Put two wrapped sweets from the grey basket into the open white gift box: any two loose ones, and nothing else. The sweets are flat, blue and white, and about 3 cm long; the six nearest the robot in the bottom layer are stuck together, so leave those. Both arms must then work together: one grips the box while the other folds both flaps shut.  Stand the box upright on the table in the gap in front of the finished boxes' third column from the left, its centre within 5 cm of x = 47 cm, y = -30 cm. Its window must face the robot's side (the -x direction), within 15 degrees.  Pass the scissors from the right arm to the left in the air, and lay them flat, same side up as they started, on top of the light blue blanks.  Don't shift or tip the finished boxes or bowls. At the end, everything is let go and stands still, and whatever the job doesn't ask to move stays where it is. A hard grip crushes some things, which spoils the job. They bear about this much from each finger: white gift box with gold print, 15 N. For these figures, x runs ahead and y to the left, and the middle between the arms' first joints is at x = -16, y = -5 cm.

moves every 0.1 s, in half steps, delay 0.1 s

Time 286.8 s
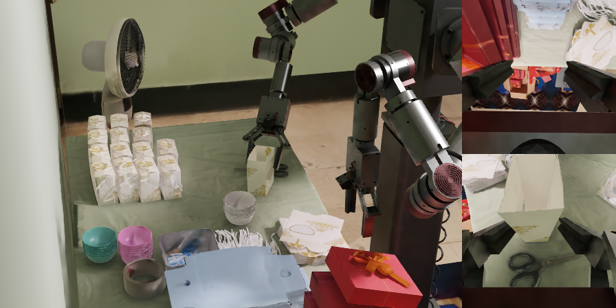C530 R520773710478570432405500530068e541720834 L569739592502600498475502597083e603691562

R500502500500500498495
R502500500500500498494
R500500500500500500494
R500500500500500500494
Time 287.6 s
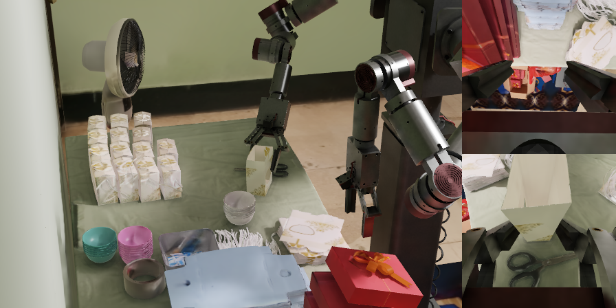C530 R520774711479570432405501530053e541721834 L569739592502600498475502597083e603691562

R502500500500500500494
R500500500500500500495
R500500500500500500495
R500496500500500500507
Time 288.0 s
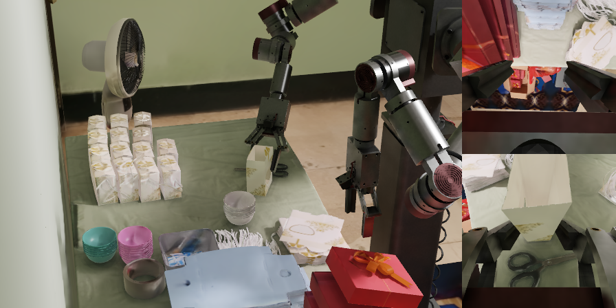C530 R520774711479570432405501530052e541721834 L569739592502600498475502597083e603691562

R500492500
R500484500
R500476500
R498472500
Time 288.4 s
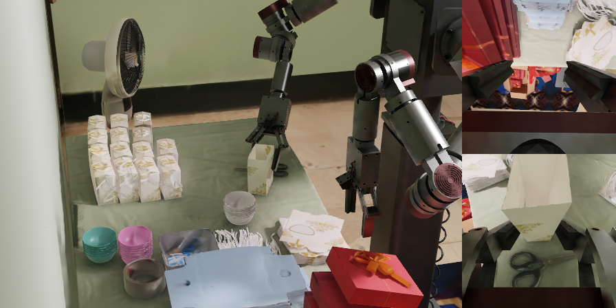C530 R521772711479571432405500530052e541720834 L569739592502600498475502597083e603691562

R498474500
R498480500
R500486500
R500492500
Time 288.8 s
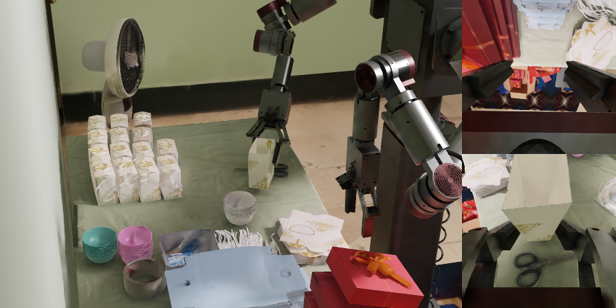C530 R521767710479571432404500529052e539719833 L569739592502600498475502597083e603691562

hold
hold
hold
R491496496500500502500e499500494
R466480486500500508500e498500481
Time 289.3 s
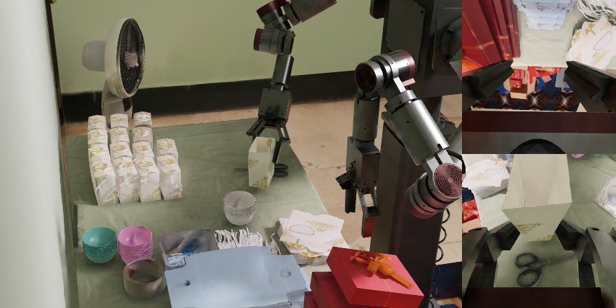C530 R521766710479570432404500530052e539719832 L569739592502600498475502597083e603691562

R438460475502500517500e498498463
R416440466503500521500e497496444
R404430463503500521500e498492430
R407428466506500518500e502488422
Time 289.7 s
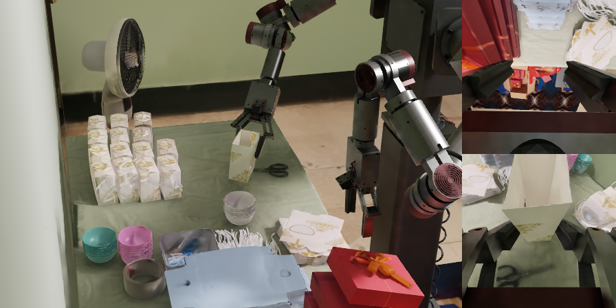C530 R506758706470569434405487529052e539718824 L569739592502600498475502597083e603691562

R415432470511498515500e504482413
R437442473512494509500e507476409
R462458477514490503500e511472410
R491476477515486497500e516470415
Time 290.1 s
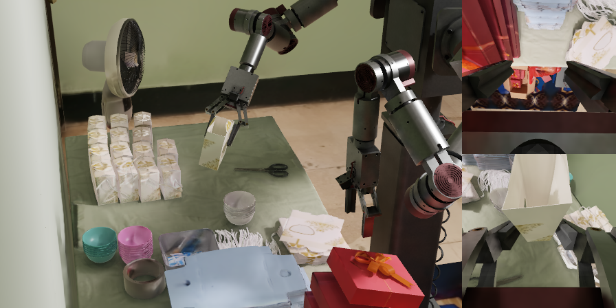C530 R489745701465571439406474524052e540714807 L569739592502600498475502597083e603691562

R518490475516480492500e517466420
R541498475515476487500e519466426
R557502474511474486500e520470439
R561504477509476488500e519476453
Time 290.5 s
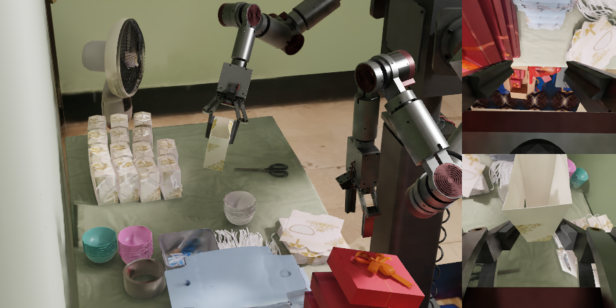C530 R492744697478580444403477506052e543708792 L569739592502600498475502597083e603691562

R554506482507480489500e515482464
R534502487503488495500e508490481
R514500495e504498493
hold
